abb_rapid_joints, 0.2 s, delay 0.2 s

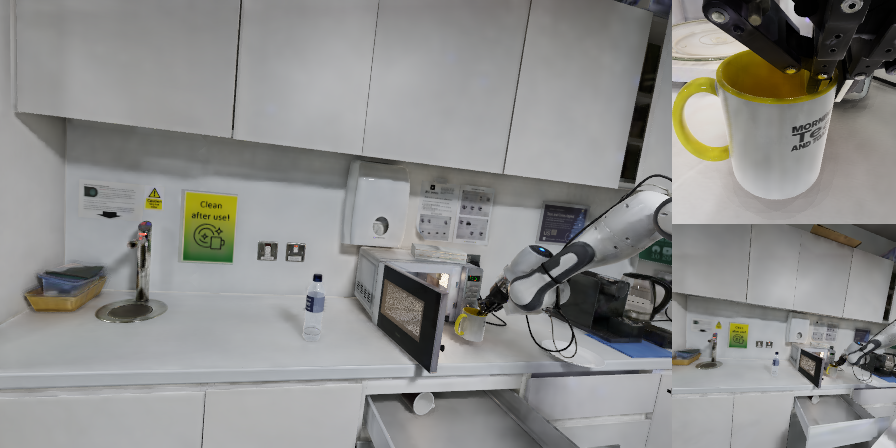R joints -5 -1 -6 -142 -6 175 8, 597 -107 109, 54 -13 -83, -22 -98 1, 9. Camera -115 962 509, 86 -50 -11, -49 -87 11
MoveAbsJ [-4.9,-0.8,-5.9,-141.5,-6.5,175.3,8.5], vmax, fine, tool0;
g_MoveTo 9.3;

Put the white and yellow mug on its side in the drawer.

MoveAbsJ [-4.9,-2.9,-5.7,-142.1,-5.6,173.8,7.4], vmax, fine, tool0;
g_MoveTo 0.4;
